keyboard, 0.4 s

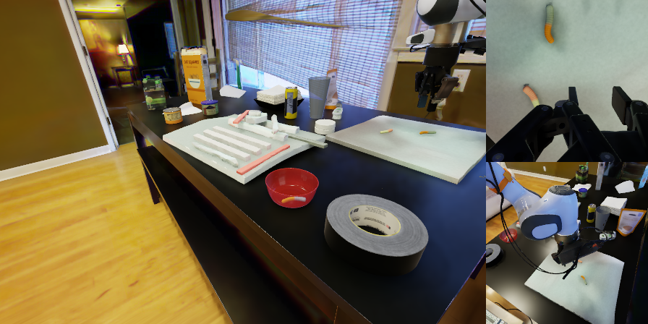R 550 207 715, 3 100 2, -2 2 -100, 40. Camera 337, -3 46 89, 100 6 0

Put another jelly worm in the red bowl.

> d33 f7 w19
